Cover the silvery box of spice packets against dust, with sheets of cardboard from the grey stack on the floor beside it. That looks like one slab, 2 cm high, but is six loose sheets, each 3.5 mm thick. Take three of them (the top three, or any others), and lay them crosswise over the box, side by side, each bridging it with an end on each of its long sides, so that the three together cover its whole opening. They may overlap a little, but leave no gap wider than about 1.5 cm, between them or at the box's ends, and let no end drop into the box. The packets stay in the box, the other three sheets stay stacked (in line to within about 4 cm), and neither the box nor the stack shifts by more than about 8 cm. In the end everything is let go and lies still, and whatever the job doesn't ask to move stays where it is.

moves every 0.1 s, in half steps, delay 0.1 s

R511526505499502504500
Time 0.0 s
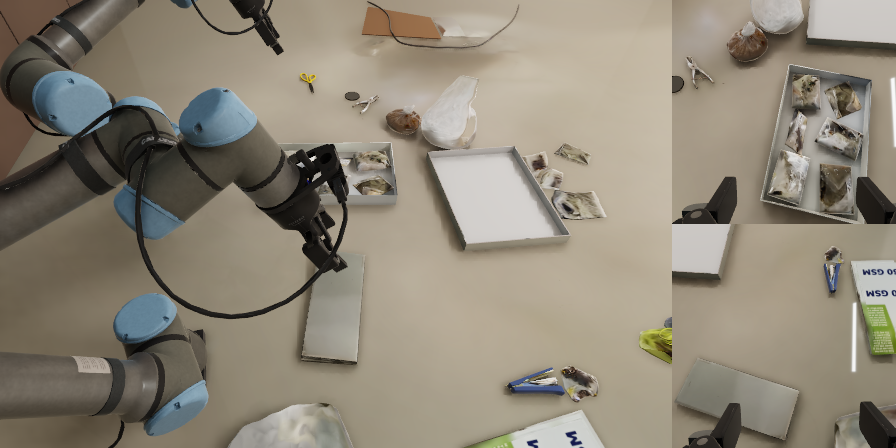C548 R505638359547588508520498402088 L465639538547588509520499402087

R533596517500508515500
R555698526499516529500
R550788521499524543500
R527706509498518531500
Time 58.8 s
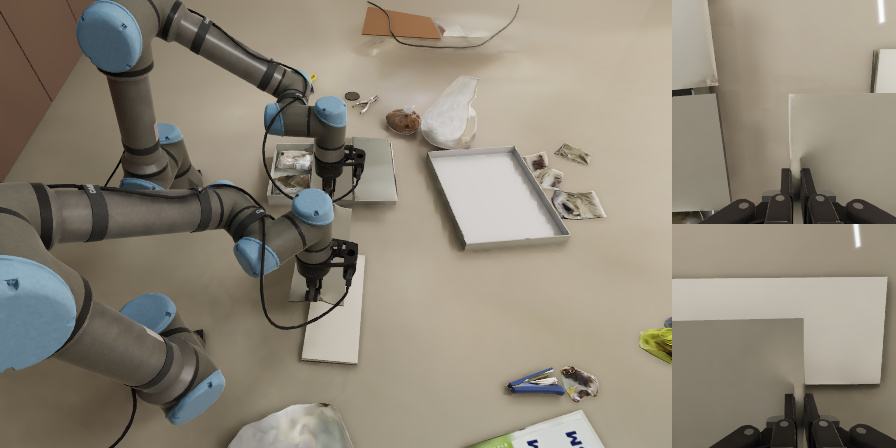C548 R491717385500600499490499400009 L498716463500600500491500400009

R494500525 L492498523
R494500525500498500492 L492498523
R495500528 L492500525
R494500533 L490498531500498498491
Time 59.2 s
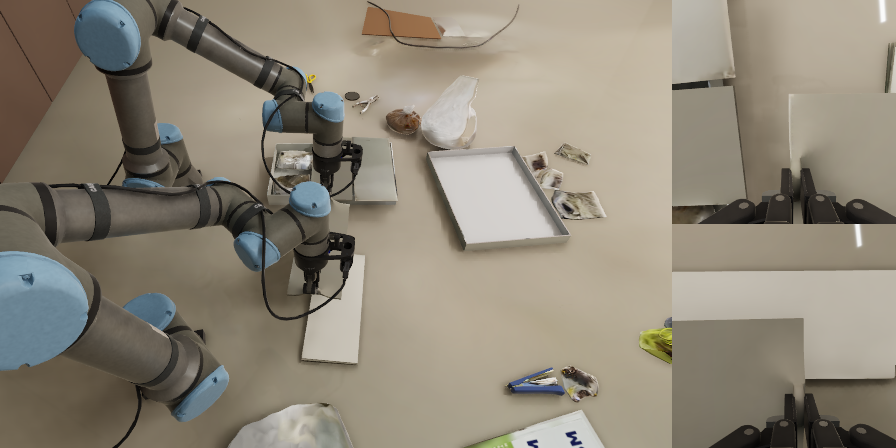C548 R490717389500600499491499400009 L497716468500600500491500400009

R492500533 L490498531
R492498533 L488498530
R492500533 L490498531
R492500533 L490498531
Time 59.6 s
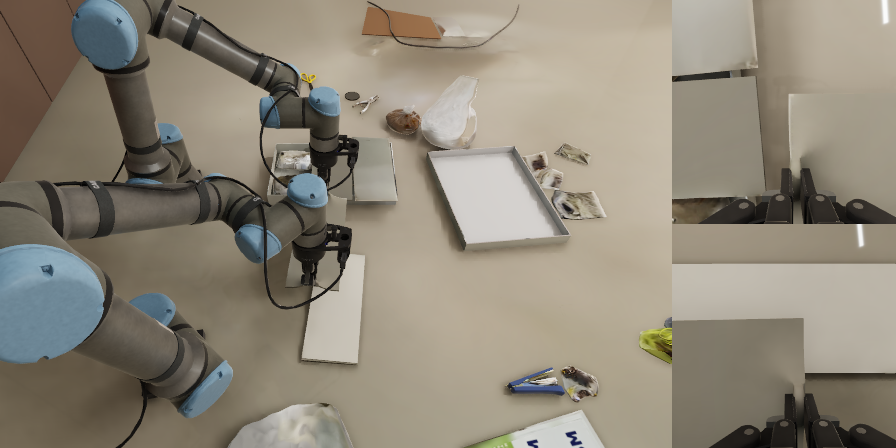C548 R489717395500600499491499400009 L495716473500600500492500400009

R494500525 L492498525
R494498525500498500492 L492500525
R493500527 L492500525500498500491
R492500533 L490500531
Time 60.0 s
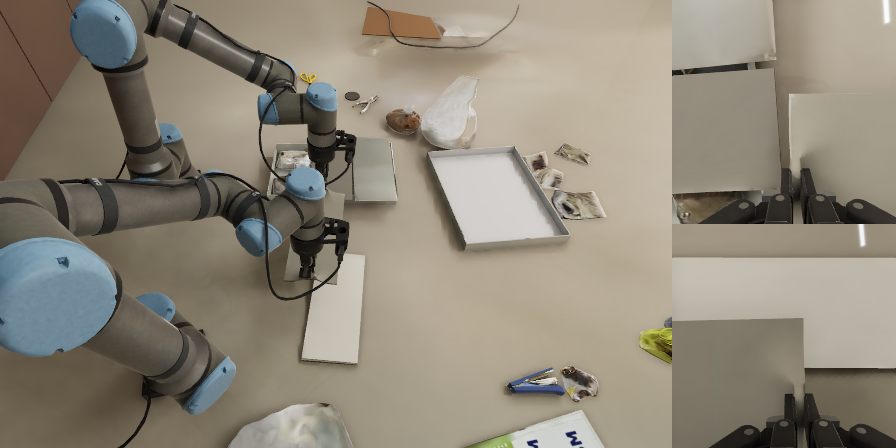C548 R487717400500600499492499400009 L493716478500600500492500400009

R492500533 L488498530
R492500533 L488498530
R492500533 L490498531
R492500533 L490498531
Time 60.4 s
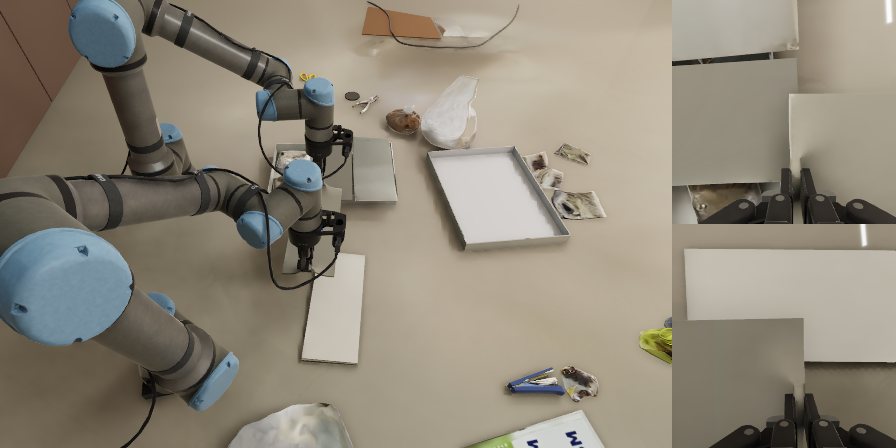C548 R486717405500600499492499400009 L491716484500600500493500400009

R494500525 L492498525
R494500525500498500492 L492498523
R495500528 L492500525
R492500533 L488500530500498500491
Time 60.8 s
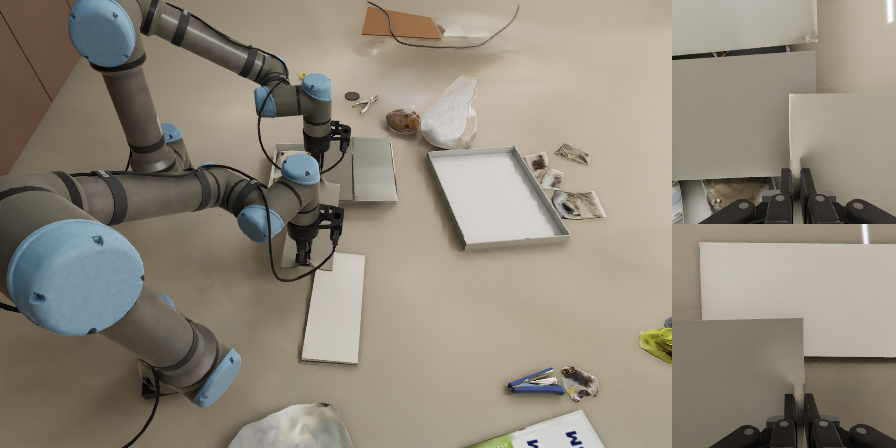C548 R484717410500600499493499400009 L490716488500600500493500400009

R492500533 L488500532
R492498533 L490498531
R492500533 L490498531
R492500533 L490498531
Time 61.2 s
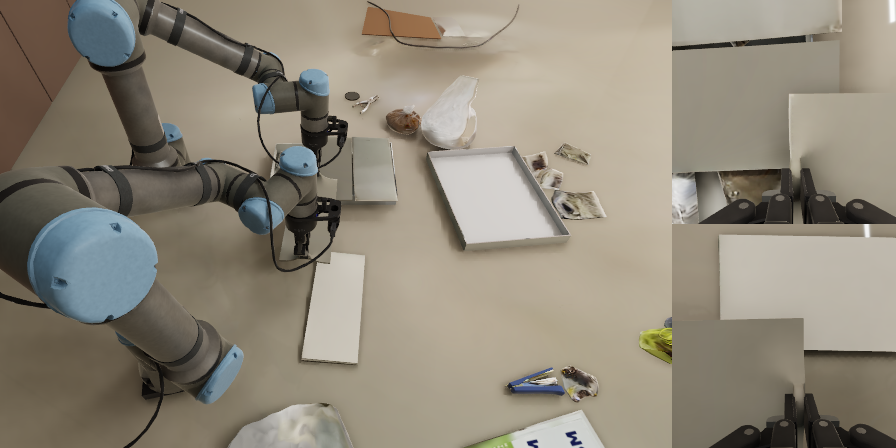C548 R483717416500600499493499400009 L488716494500600500493500400009

R494500525 L490500524
R494500525500498500492 L490500522
R493500527 L492500525
R492500533 L490498531
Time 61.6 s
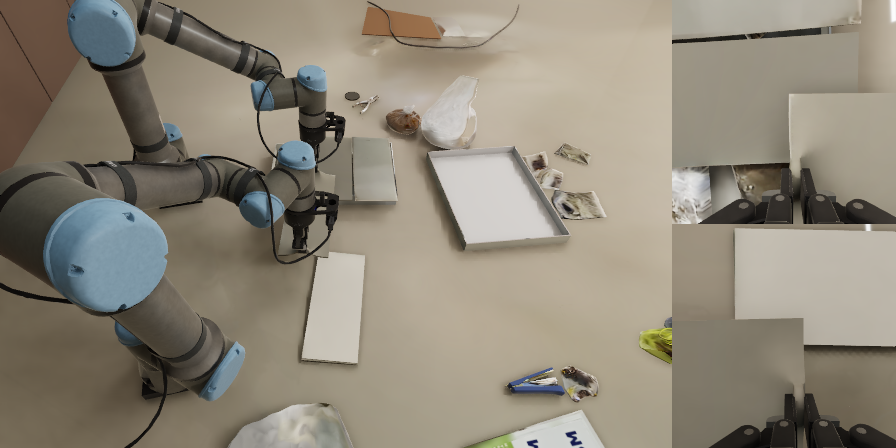C548 R482717420500600499494499400009 L486716499500600500493500400009

R492500533 L490498531500498500491
R492500533 L488498530
R492500533 L488500530
R492500533 L488500530
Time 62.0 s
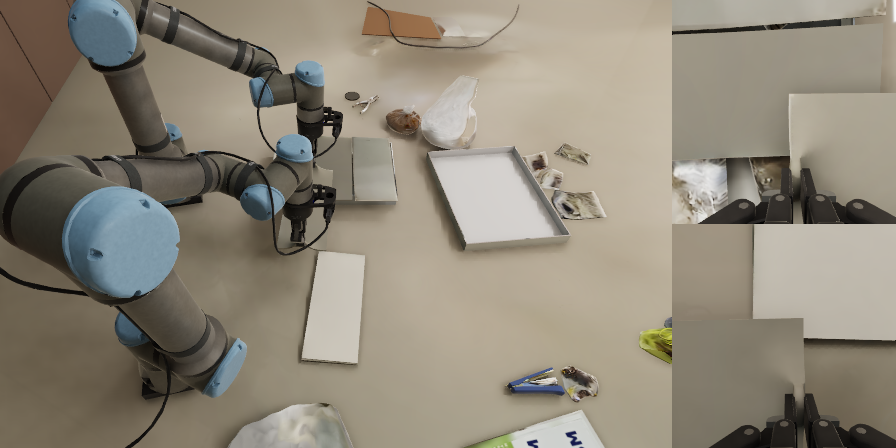C548 R480717426500600499494499400009 L485716505500600500494500400009

R494500525 L492500523
R493500527500498500492 L492498523
R493500529 L492498525
R490500532 L488500530498498500491
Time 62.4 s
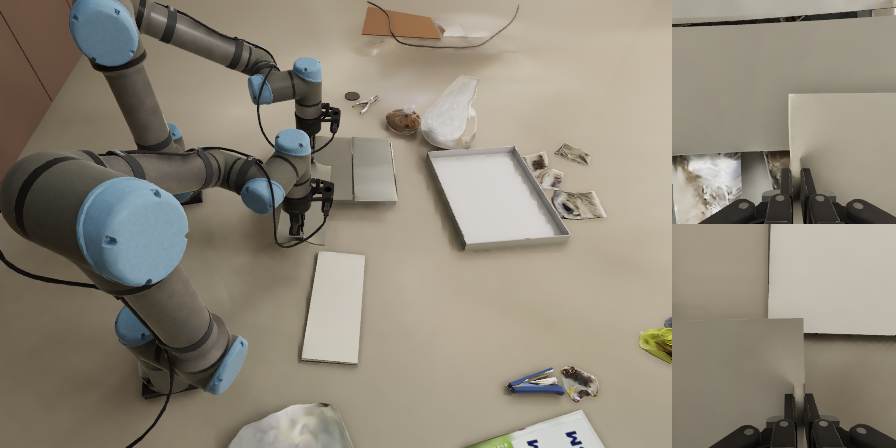C548 R479717431500600499494499400009 L483716509500600500494500400009

R490500532 L488500530
R492500533 L488500530
R492500533 L490498531
R492500533 L490500531
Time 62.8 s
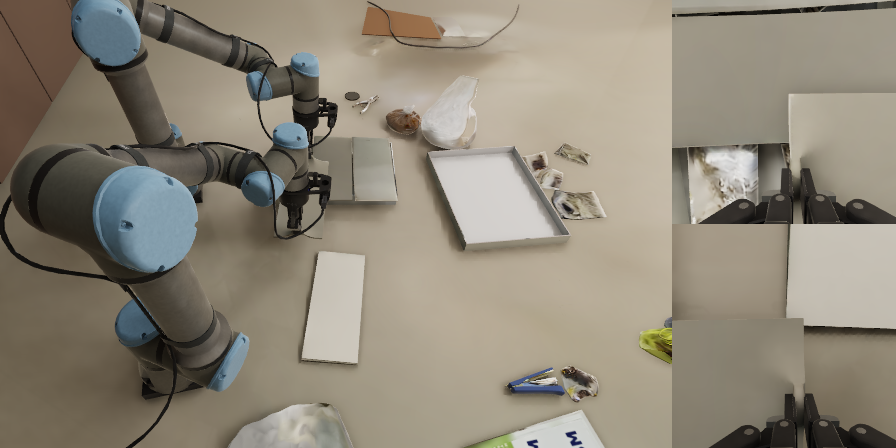C548 R477717437500600499495499400009 L481716515500600499495499400009

R494500525 L492500523
R494500525500498500492 L490500522
R493500527 L492498525
R489500534 L490498531
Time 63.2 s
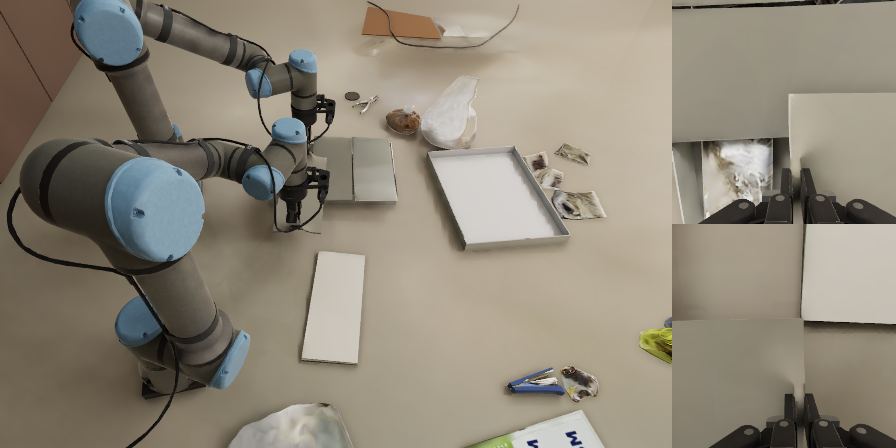C548 R476717441500600499495499400009 L479716520500600499495499400009

R490500532 L490500531500498498491
R490500532 L488500530
R492500533 L488500530
R492500533 L490498531
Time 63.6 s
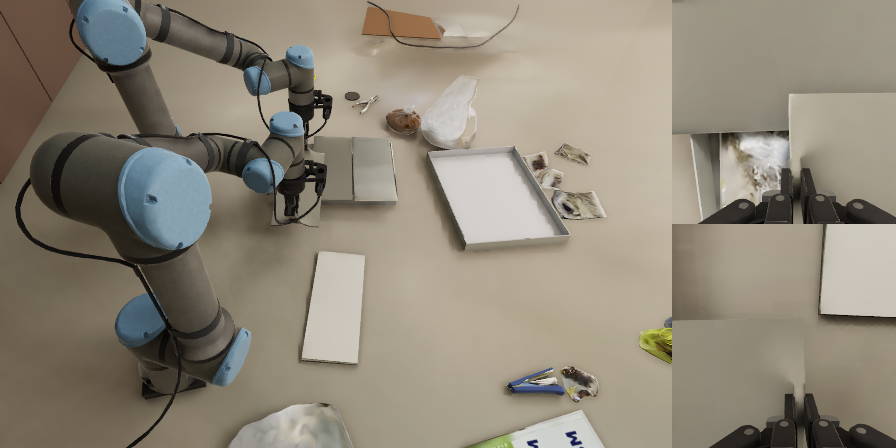C548 R475717447500600499496499400009 L477716525500600499496499400009

R494500525 L492498523
R492500525 L492498523
R491500527500498500492 L492500525
R490500532 L488500530
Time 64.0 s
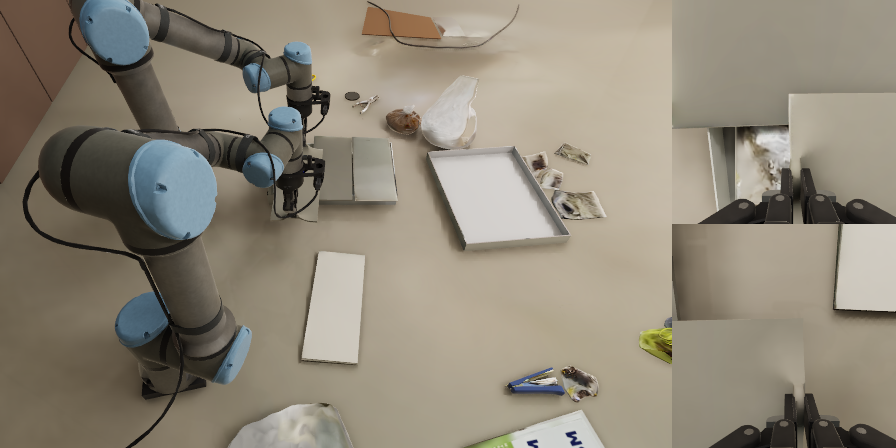C548 R473717452500600499496499400009 L476716530501600500496500400009

R492502533 L491500529500498500491
R492502533 L491500529
R492500533 L490500531
R490500532 L490500531
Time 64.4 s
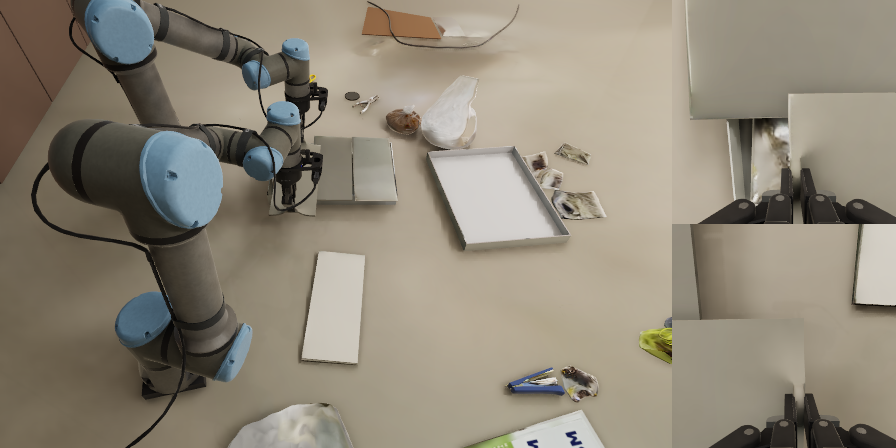C548 R472717457500600499497499400009 L474716536500600500497500400009

R492500525 L492500523
R492500525 L492500523
R493500527 L492500525
R492500533500498500492 L490500531
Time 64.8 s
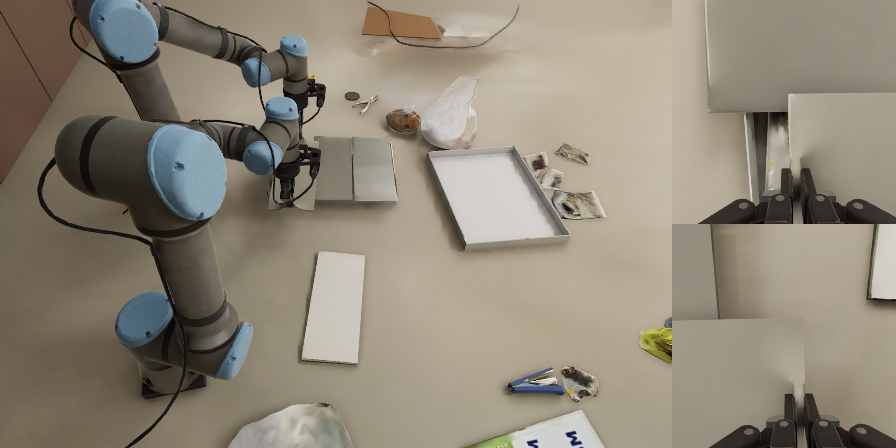C548 R471717462500600499497499400009 L472716541500600500497500400009

R492502533 L490500531
R490500532 L490498531
R490500532 L490498531500498500491
R490500532 L492498531
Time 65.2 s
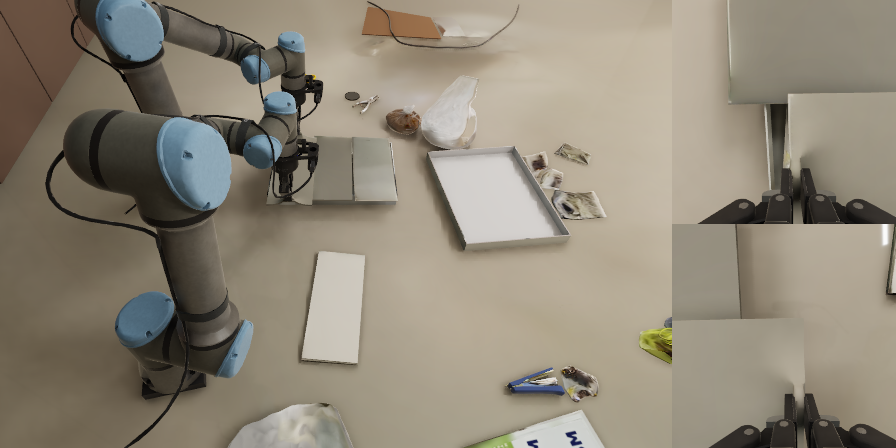C548 R469717468500600499498499400009 L470716546500600500497500400009

R494500525 L494500523
R494504525 L494502523
R493506527 L492506525
R490508532500498500492 L490508531
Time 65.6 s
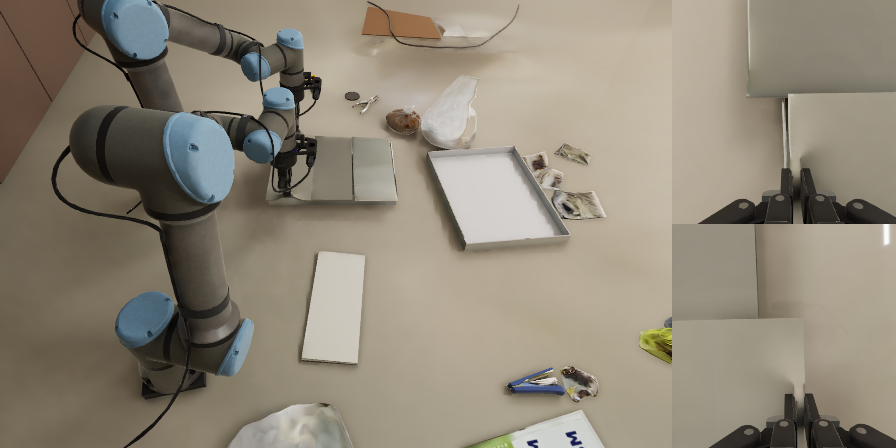C548 R468717472500600499498499400009 L469716551500600499498499400009

R492506523 L495506521
R493510519 L494510517
R495514519 L496512516
R495518521 L493516519
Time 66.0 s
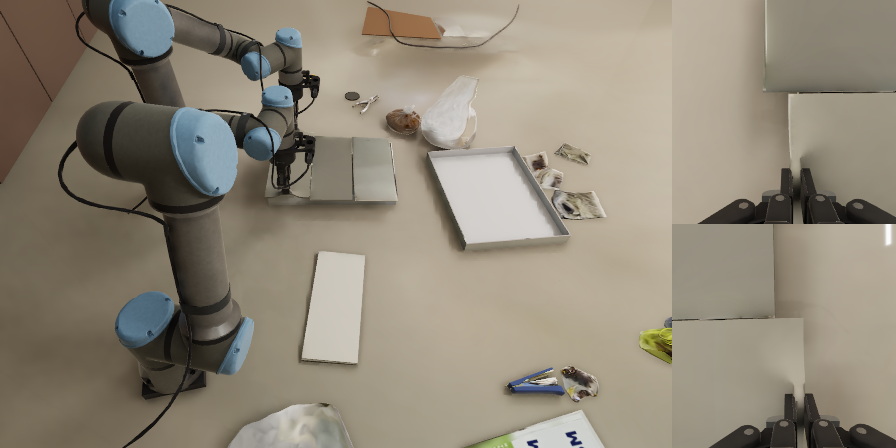C548 R467719477500600499498499400009 L468718555500600500498500400009

R495516519 L496516516
R495512513 L495512511
R495512511 L498512508
R496512509 L497512505
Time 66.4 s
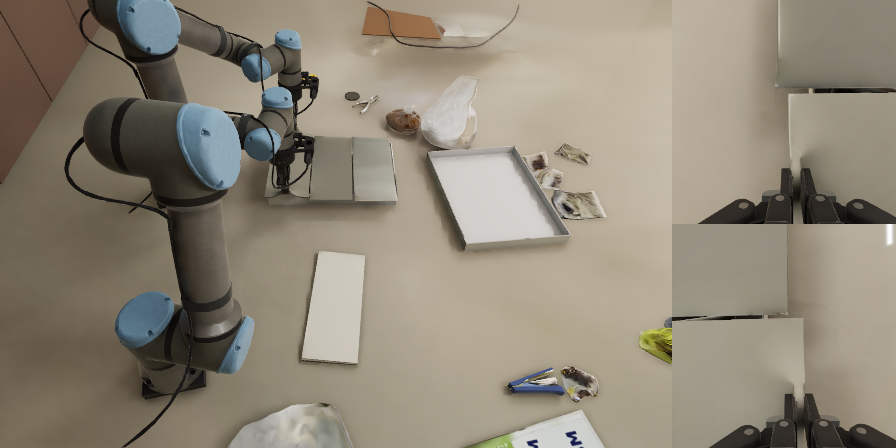C548 R466721479500600499498499400009 L467720558500600500498500400009

R498514510 L499516506
R498514508 L499514506
R498512508 L499512506500498500491
R496512507 L497510503
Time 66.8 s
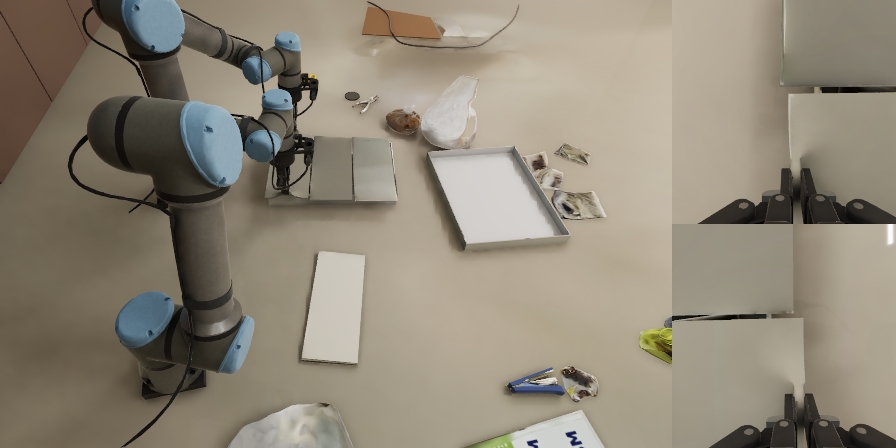C548 R466723481500600499498499400009 L466723559500600500498500400009

R497512505 L497510503
R497510505 L500508502
R499508504 L500508502
R500508502 L500508500
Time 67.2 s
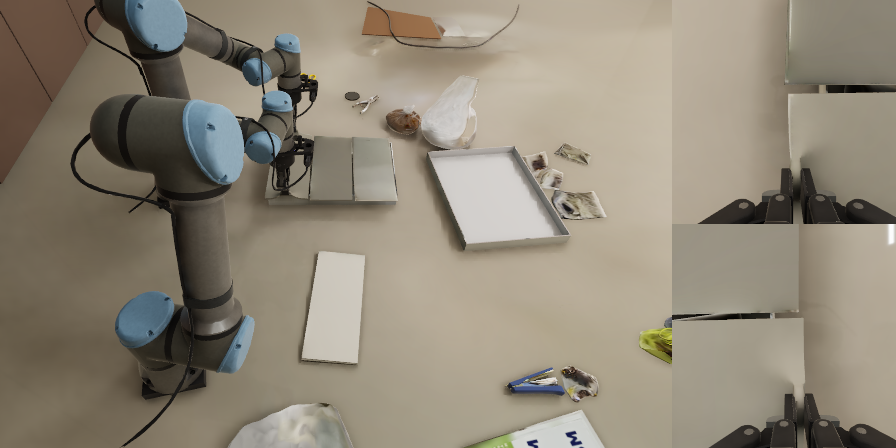C548 R465725482500600499498499400009 L466724560500600500499500400009

R500508502 L500508500
R498508501 L500508500
R498508501 L500508498
R498508500 L500508498
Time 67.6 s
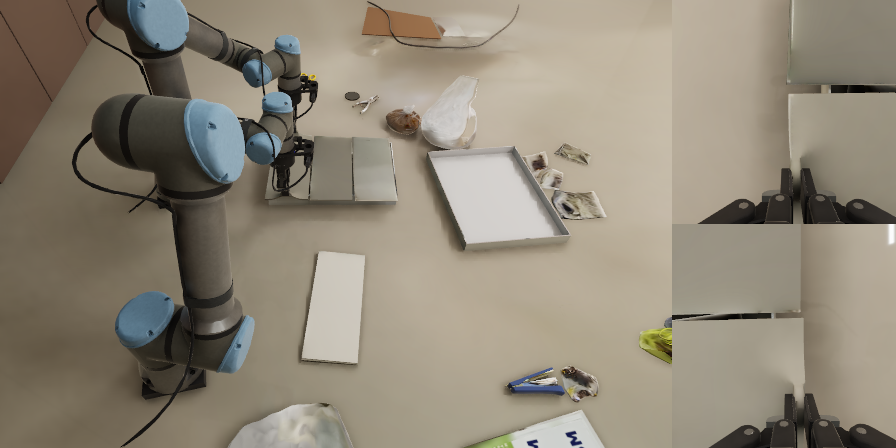C548 R465726482500600499498499400009 L466725560500600500499500400009

R498508501 L500506498
R498508501 L500506498
R498508501 L500506498
R500508502 L500506498
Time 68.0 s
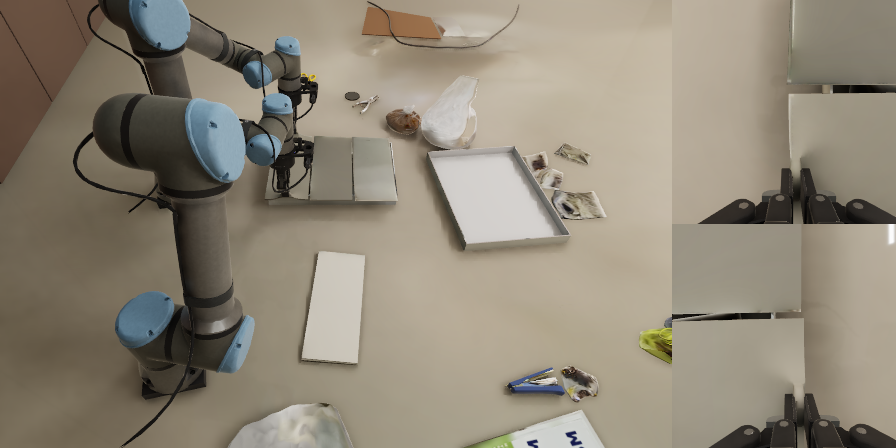C548 R465727482500600499498499400009 L466726560500600500499500400009

R498508501 L500506498
R498508501 L500506498
R498508501 L499508498
R498508501 L499508498
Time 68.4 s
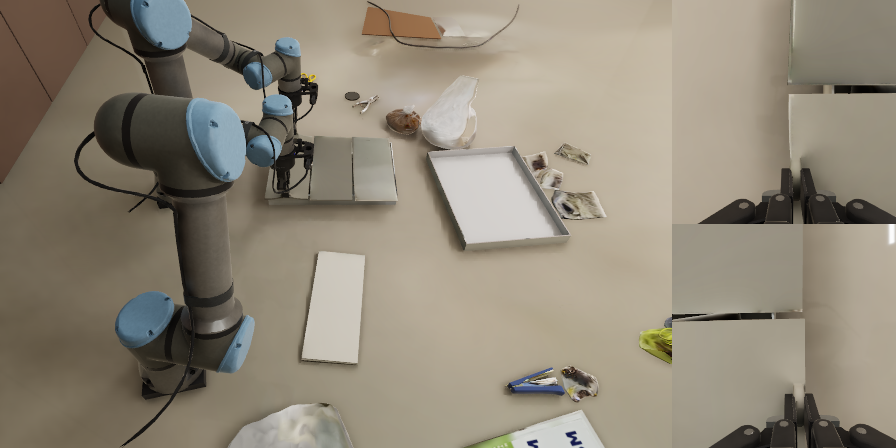C548 R465728482500600499498499400009 L466727560500600500499500400009

R498506500 L500504498
R500502500 L500502498
hold
hold
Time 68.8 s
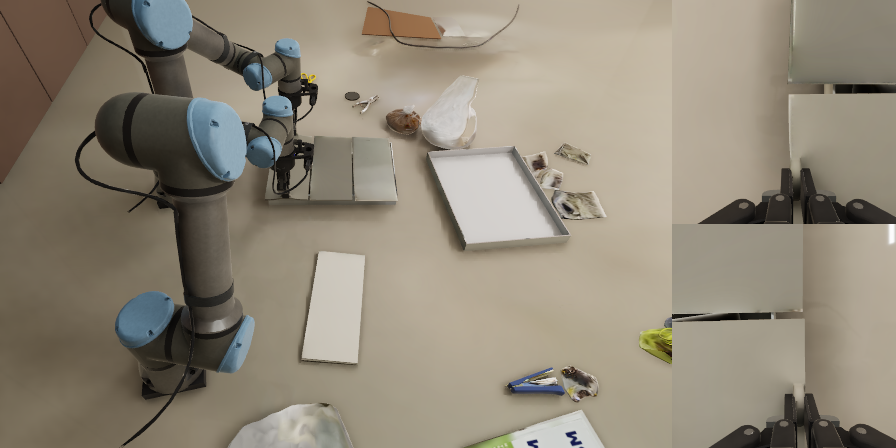C548 R465729482500600499498499400009 L466728560500600500499500400009

hold
hold
hold
hold
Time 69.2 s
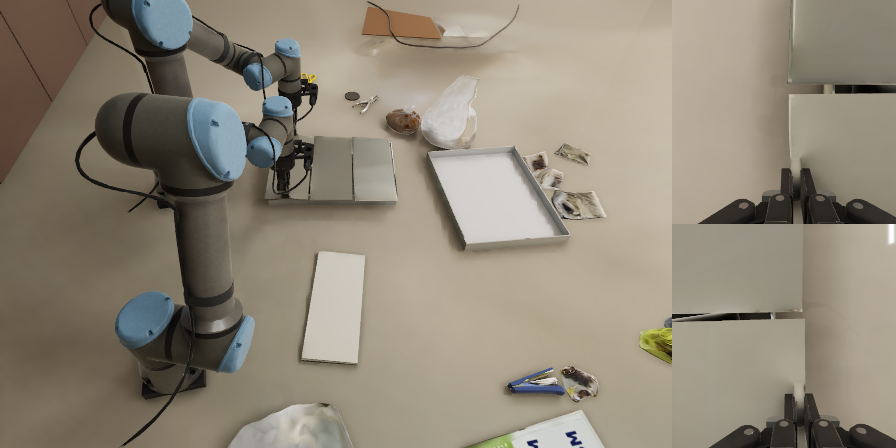C548 R465729482500600499498499400009 L466728560500600500499500400009

hold
hold
hold
hold
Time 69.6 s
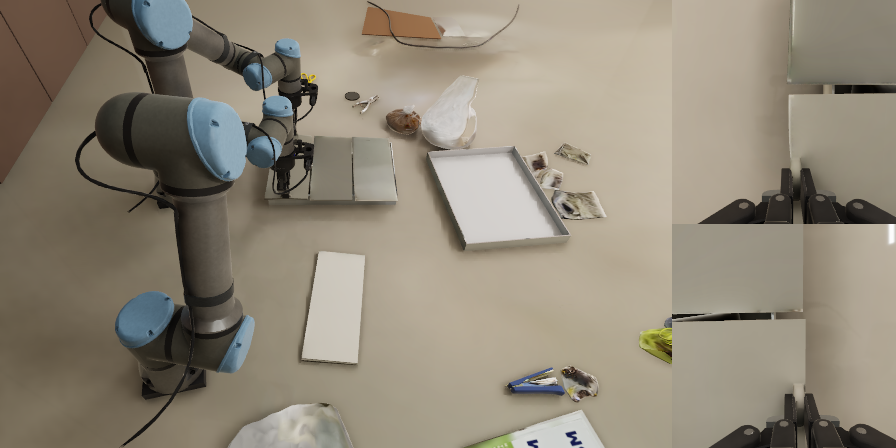C548 R465729482500600499498499400009 L466728560500600500499500400009

hold
R500500500500500500523 L500500500500500500523
R500500500500500500523 L500500500500500500523
R500498500500500500523 L500498500500500500523
R498498500500500500512 L500496500500500500512
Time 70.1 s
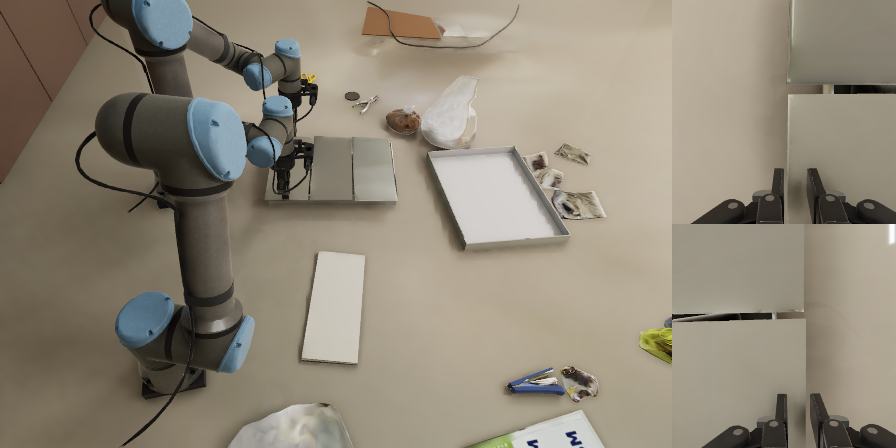C548 R465729482500600499498499400026 L466728560500600499499500400026

R498484500 L500482500
R498472500 L501470502
R500430500500500500540 L503428503502500500540
R500398500500500500540 L501398502502500500540
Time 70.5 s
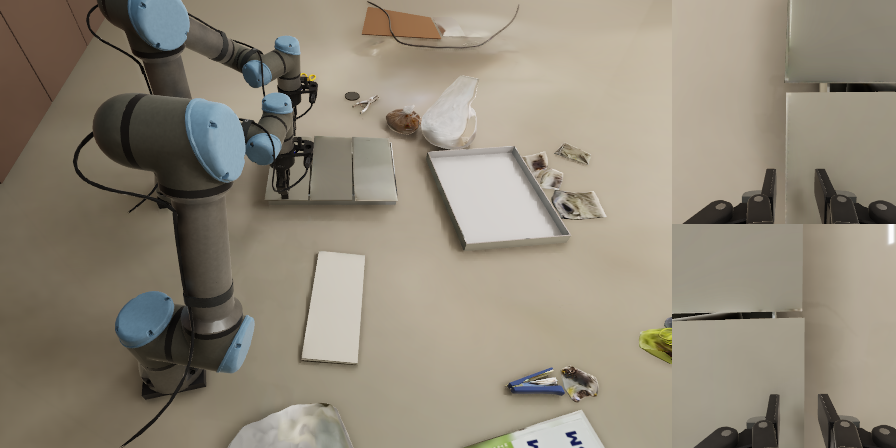C548 R465726482500600499498499400033 L466725560500600499499499400032

R500372500502500500540 L501372504502500499540
R500374500502500500540 L501374504500500498540
R500374500500500500530 L501374504500500498527
R500374500500500500518 L501374502500500500514
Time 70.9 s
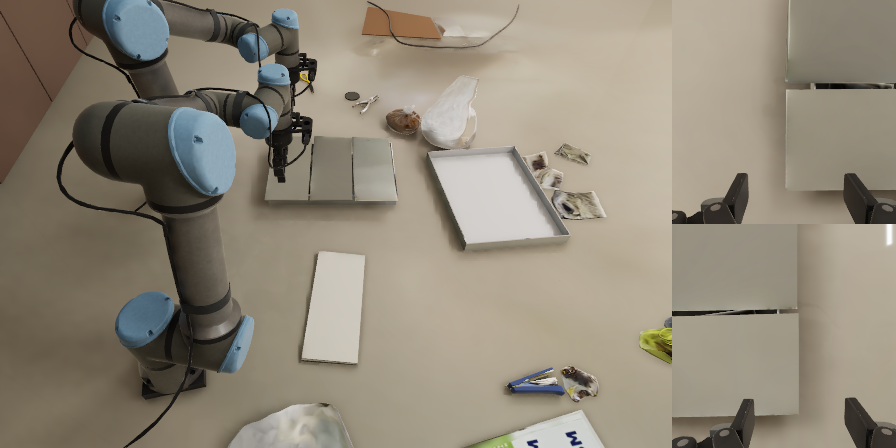C548 R465704482500600499499499400076 L466703560500600499499499400079

R500420498500500498506 L501420502
R500464498 L501464502
hold
hold
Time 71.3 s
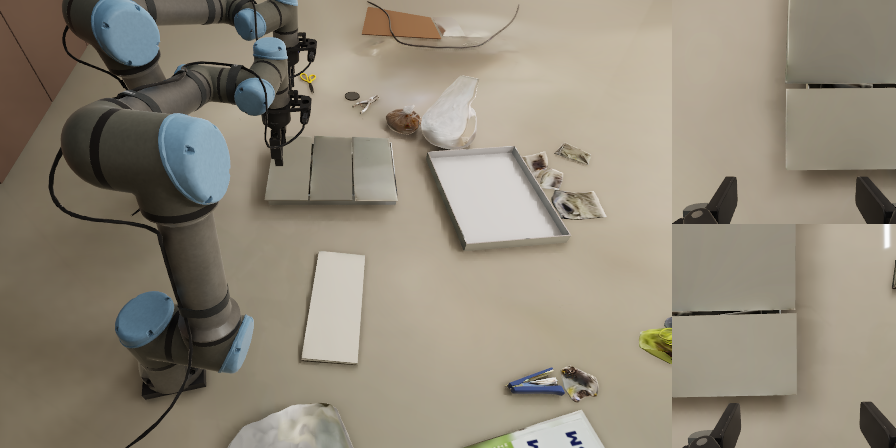C548 R465692482500600499499499400088 L466691560500600499499499400087

hold
hold
hold
hold
hold
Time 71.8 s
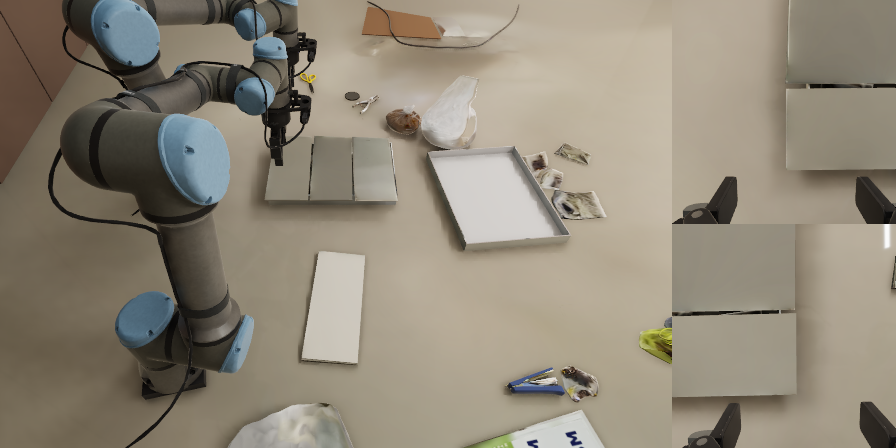C548 R465691482500600500499500400088 L466691560500600499499499400087

hold
hold
hold
hold
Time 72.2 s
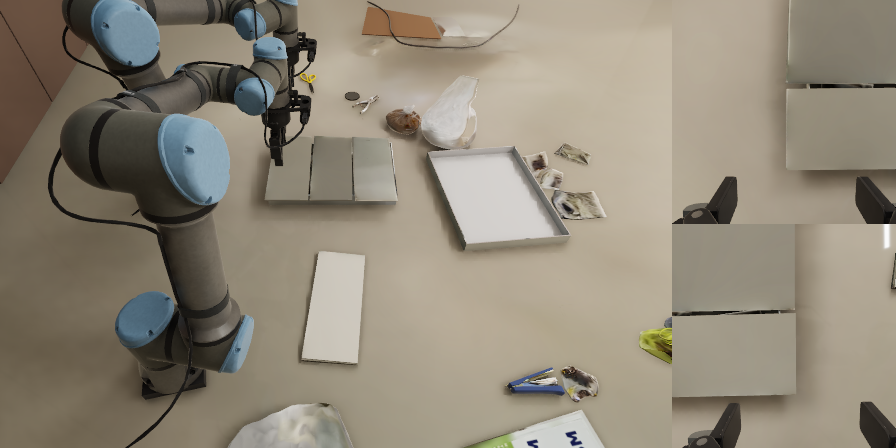C548 R465691482500600499499499400088 L466691560500600499499499400086

hold
hold
hold
hold
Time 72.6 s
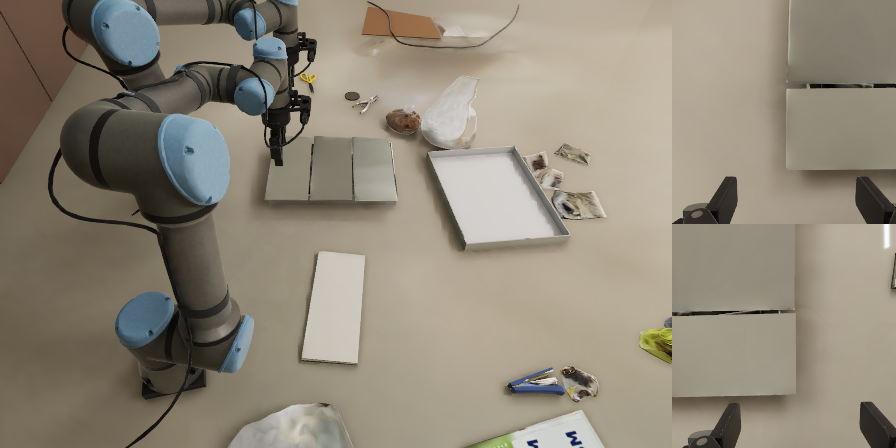C548 R465691482500600499499499400088 L466691560500600499499499400086

done
